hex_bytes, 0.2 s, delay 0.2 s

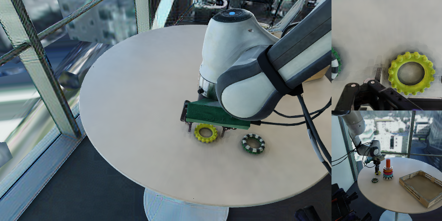R 118 516 410, -1 100 0, -98 -1 20, 88. Camera 524, 0 72 70, 100 0 0

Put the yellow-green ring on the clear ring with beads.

8008007FB800800800000
